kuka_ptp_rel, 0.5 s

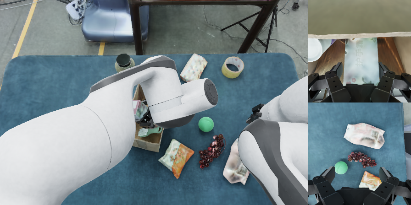R joints 8 -22 -14 -147 -6 126 54, 405 -298 253, 0 0 -100, -98 19 0, 85. L joints -10 26 -27 -111 47 107 -6, 514 41 141, 11 59 -80, -98 19 1, 67. Camera 248 -17 867, 39 2 -92, 3 -100 0

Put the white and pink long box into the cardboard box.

R: GRIP(85.0)
L: PTP_REL {A1 -1.72, A2 -3.57, A3 -1.98, A4 4.56, A5 -4.18, A6 -7.06, A7 3.43}
L: GRIP(66.7)
